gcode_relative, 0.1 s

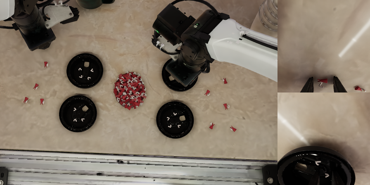R 263 -125 16, 0 0 -100, 72 -70 0, 20. L 352 237 13, 0 0 -100, -88 -48 0, 32. Camera 1 6 860, 24 -2 -97, -1 -100 1

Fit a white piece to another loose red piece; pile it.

T1 G91 G1 X-0.4 Y-0.1 Z-0.2
T2 G91 G1 X0.7 Y0.3 Z0.0 A0.0 B0.0 C0.0 S31.6
